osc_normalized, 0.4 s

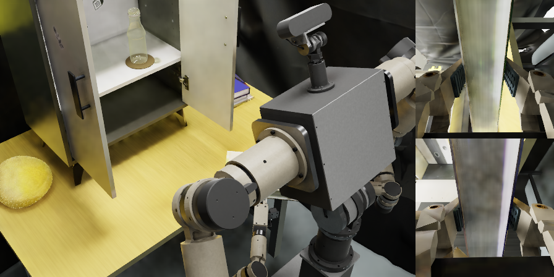R 225 -41 86, 77 64 0, 0 0 -100, 41. L 266 56 86, 65 -76 0, 0 0 -100, 41. Base. Camera -449 936 1248, 56 -51 -65, -67 -74 0

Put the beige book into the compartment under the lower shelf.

[0.000, -0.002, 0.001, 0.000, 0.000, 0.000, -0.79, -0.005, -0.003, -0.006, 0.002, 0.007, -0.002, 1.00, 0.000, 0.000, 0.000]
